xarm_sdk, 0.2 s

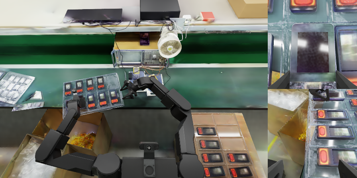R 488 165 901, -23 85 -48, 97 26 1, 70. L 464 483 820, 58 12 -81, 22 -98 1, 54. Camera -123 48 1860, 56 3 -83, 2 -100 -3
right.set_servo_cartesian([487.5, 164.6, 900.6, 179.4, -61.5, 105.6])
right.set_gripper_position(592)
left.set_servo_cartesian([464.2, 482.9, 819.5, 179.0, -36.2, 13.3])
left.set_gripper_position(455)

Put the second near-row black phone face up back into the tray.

right.set_servo_cartesian([487.3, 164.7, 900.6, 179.4, -61.5, 105.5])
right.set_gripper_position(597)
left.set_servo_cartesian([465.0, 487.7, 803.3, 179.9, -34.8, 13.8])
left.set_gripper_position(359)
